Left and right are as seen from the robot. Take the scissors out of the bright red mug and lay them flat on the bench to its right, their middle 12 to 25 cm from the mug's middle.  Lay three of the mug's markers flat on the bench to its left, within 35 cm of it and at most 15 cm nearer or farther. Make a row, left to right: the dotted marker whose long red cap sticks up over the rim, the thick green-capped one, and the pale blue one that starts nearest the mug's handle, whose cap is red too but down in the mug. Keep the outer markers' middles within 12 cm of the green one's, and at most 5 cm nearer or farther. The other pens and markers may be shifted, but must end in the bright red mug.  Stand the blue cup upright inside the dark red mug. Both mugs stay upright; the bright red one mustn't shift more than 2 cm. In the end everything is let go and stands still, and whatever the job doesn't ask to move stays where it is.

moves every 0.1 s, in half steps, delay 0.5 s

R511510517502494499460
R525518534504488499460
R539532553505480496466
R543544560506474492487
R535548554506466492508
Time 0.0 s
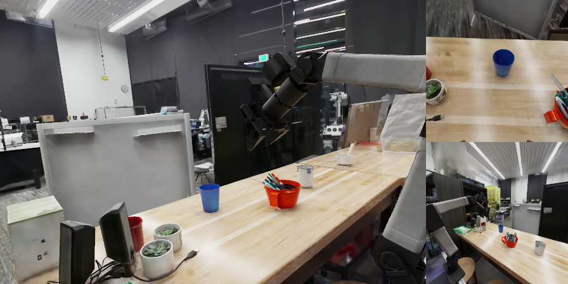C507 R528526421449562560576499565073

R528550558507462494500
R526556559507460494500
R529558562506460492500
R517546543505466494500
R517544543505466494500
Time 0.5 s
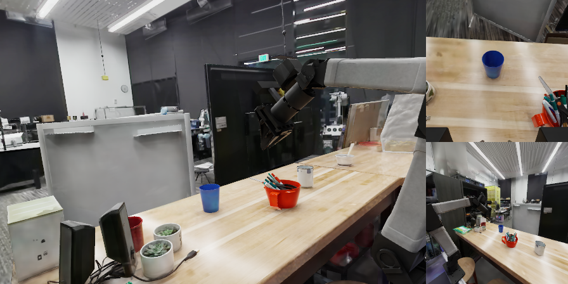C507 R537529431447560560573497568029

R522540546507466496500
R530544558507464496500
R527534548508472498500
R524528547508470498500
R524528545510468497500
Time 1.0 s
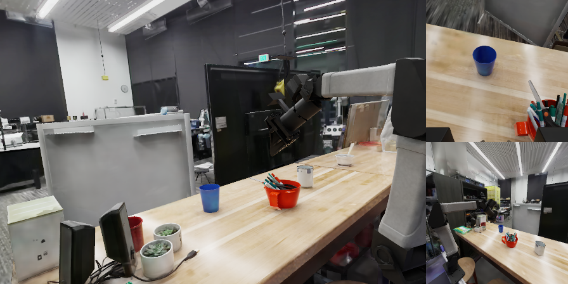C507 R544537442440560553561492579026

R532532557510466497500
R529534541503474497500
R532542536501474496500
R529542535501470496500
R535542548503466497500
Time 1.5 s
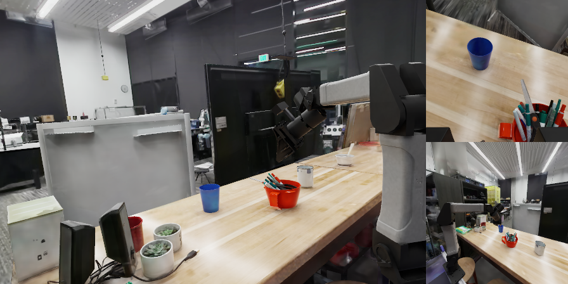C507 R551543453433559545548487587026

R529540533501474498500
R527546527499474498500
R518544520498474499500
R517538528500474500500
R518542524498476499500
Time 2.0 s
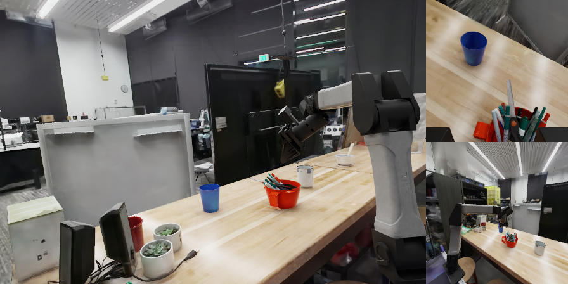C507 R559548466429559539535481592026

R515538508496482499500
R504538499494488500500
R494536493492492502500
R489534497492494502500
R489540499492496502500
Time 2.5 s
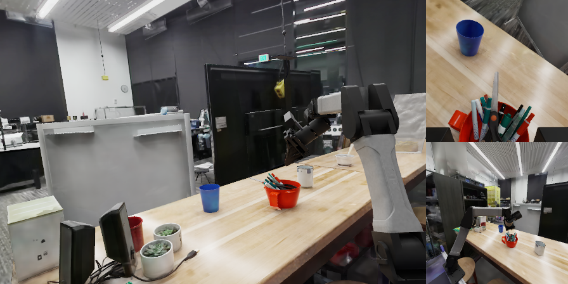C507 R564553475426559532522476595026

R490544501492496502500
R489544503492496502500
R487546504492496502500
R487544500492496502500
R489540497492496502500
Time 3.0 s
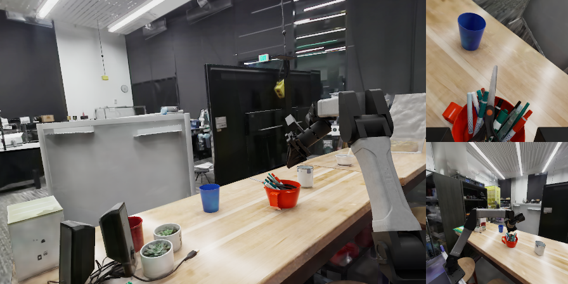C507 R566556476426560530519476595026

R490534495490496503500
R491530497492498502500
R491530497492498502500
R492530494492498502500
R492528494492498502500
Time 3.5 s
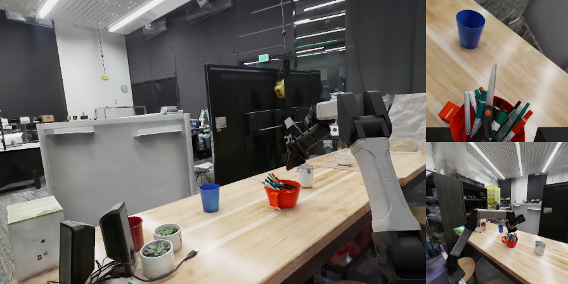C507 R565558477425560530518475595026

R494522495492498502500
R498510499
hold
R499492498
R499490498
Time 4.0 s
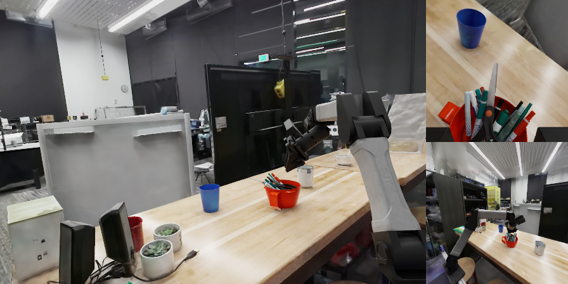C507 R564561477425560528518477596026

R501490498
R502490499
R502490499
R501490502
R501492502
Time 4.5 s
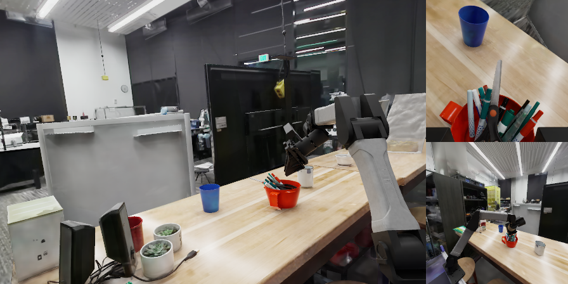C507 R564563477424560526517480596026

R501494502
R501494502
R501494502
R501494502
R502496499
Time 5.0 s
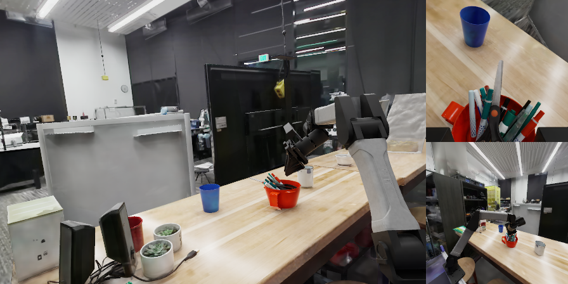C507 R564563477424560526517480596026

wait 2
R490516501
R478532502502498499500
R480532502
R476536503500496500500
R479530508
R484532509
R485538507
R487536506
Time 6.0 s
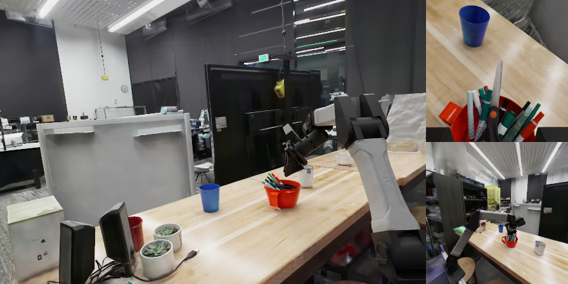C507 R562566476424560525516480597026

R490534507
R493534504
R495536504
R495538504495502497500
R493542504493502498500
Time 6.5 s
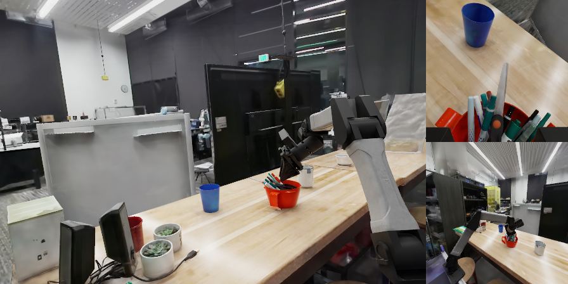C507 R558569478423559525514477596026

R492546502493502498500
R496546501491502498500
R499546498491504498500
R502544499491504497500
R501544498489504497500
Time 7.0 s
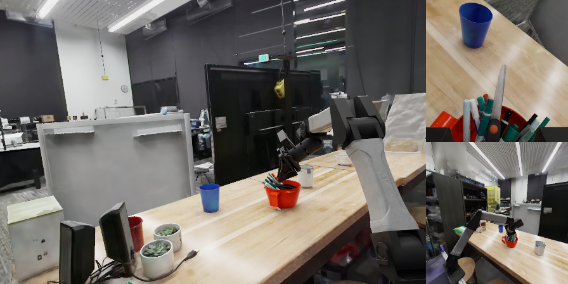C507 R557569479423558526514475596026

R501538498491502497500
R501538498491502497500
R501536498491502498500
R501528498493502498500
R502516499
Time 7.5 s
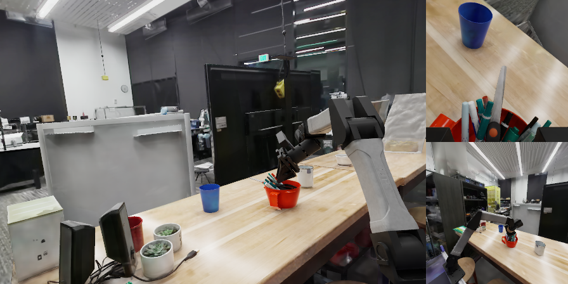C507 R556570479423558526514475596026

hold
hold
R501496502
R501496502
hold
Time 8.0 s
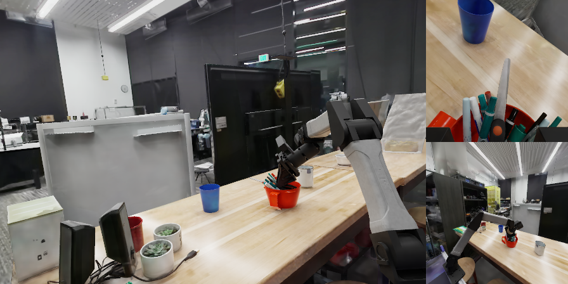C507 R556576479424560524515479597026

R498496501
R498496501
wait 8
R500498500500500500474
R500498500500500500474
R500498500500500500485
R501498498500500500485
R501498498500500500485
hold
hold
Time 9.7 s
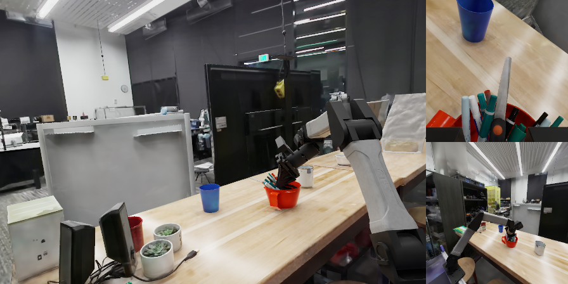C507 R556575479424560525514479597016

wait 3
R502480499
R504464501
R506446505
R507432508
R509420508
R509420503
R527432500492508500490
